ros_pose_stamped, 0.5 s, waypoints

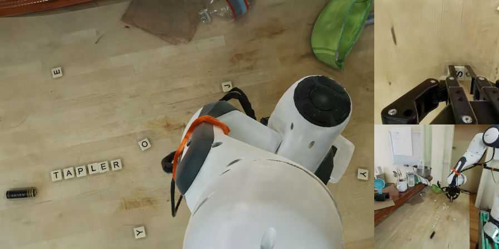R 381 -214 13, 0 0 -100, 99 12 0, 17. Camera 219 -35 893, 28 -4 -96, -13 -99 0
pose: {position: {x: 0.3806, y: -0.2140, z: 0.0133}, orientation: {x: -0.662, y: -0.750, z: 0.000, w: 0.003}}
gripper: {position: 0.0171}

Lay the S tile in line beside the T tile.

pose: {position: {x: 0.3802, y: -0.1995, z: 0.0334}, orientation: {x: -0.662, y: -0.750, z: 0.000, w: 0.003}}
gripper: {position: 0.0000}
